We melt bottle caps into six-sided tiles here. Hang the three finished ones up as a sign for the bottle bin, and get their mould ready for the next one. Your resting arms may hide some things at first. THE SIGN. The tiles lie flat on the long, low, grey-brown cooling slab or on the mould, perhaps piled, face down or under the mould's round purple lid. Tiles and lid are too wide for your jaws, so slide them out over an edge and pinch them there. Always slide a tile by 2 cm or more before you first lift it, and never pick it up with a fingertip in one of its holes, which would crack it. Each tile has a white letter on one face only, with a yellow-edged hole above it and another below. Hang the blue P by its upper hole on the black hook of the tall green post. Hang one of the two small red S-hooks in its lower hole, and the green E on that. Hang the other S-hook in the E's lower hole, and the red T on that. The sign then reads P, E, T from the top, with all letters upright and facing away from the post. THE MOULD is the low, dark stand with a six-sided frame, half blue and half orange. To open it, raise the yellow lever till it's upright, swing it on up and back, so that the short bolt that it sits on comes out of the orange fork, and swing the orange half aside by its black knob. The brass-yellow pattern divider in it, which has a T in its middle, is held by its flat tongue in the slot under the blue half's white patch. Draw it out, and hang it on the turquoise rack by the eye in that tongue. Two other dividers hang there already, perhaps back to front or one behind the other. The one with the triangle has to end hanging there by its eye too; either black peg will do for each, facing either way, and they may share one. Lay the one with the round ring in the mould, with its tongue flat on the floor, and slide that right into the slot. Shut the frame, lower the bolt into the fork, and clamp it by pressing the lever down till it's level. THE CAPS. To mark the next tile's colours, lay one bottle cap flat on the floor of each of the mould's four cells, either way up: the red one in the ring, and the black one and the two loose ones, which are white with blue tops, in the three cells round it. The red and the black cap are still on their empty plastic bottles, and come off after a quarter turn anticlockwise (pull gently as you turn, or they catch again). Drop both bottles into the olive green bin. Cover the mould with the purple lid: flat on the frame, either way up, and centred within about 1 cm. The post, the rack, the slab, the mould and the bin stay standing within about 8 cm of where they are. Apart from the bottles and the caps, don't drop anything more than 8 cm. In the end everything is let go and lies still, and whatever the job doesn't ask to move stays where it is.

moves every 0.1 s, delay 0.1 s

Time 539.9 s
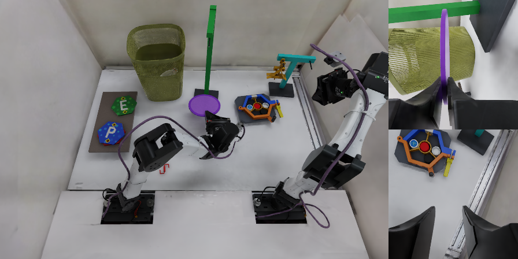C560 R613662380473567569591494541039 L518702391504522598497598479005

R501502500 L536504500499509502496
R500502499 L539505499499510502496
R500502500 L540506499499511503496
L546505501499512503496
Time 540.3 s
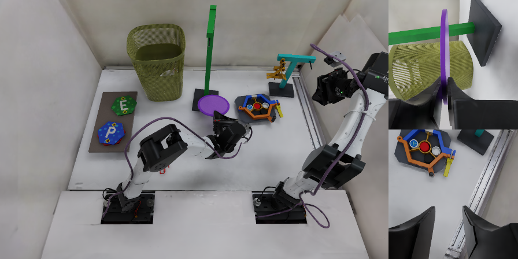C560 R613662380473567569591494541039 L528703392512523597495597477005

R501502500 L550505500499513502496
R501502499 L549505499498512502496
L548505498499512502496
L546505498499512502496
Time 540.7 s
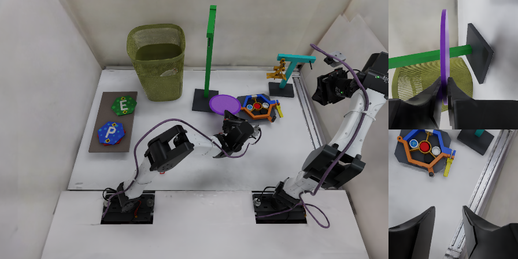C560 R612662380473567569591494541039 L540703393521525595493597476005

L544505498499512502496
L543505498499511502496
L542504498499511502496
L541504497499511502496
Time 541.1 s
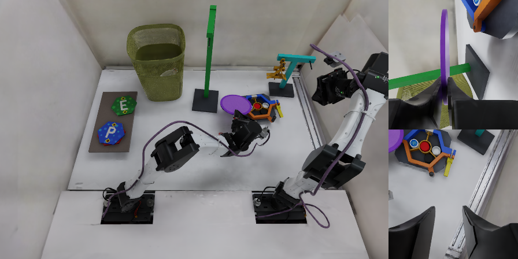C560 R612662380473567569591494541039 L553704393531527591490596475005

L540505497499511502496
L538505497500510502496
L537505497500510502496
L527504496500507502496
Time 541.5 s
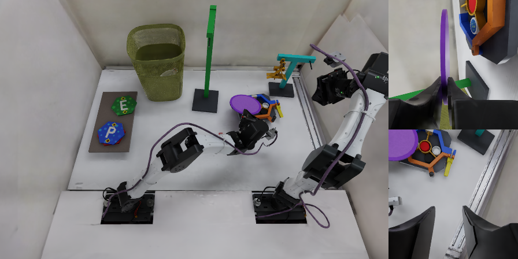C560 R612663380473567569591495541039 L562705394539528588488596474005

L524503495500507502496
L522502495501506501496
L524501496501506500496
L520502496501505500496
